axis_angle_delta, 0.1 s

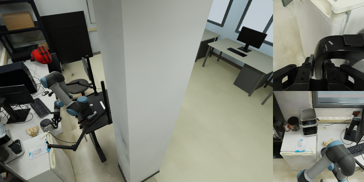R 392 -111 112, 37 70 -61, 88 -47 0, 13. Camera 105 1412 1740, -38 -64 -67, -86 52 0

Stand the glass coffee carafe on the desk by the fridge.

position: 0.0 -0.1 -0.5; rotation: -0.54 -0.72 0.44 0.2; gripper: 0.3
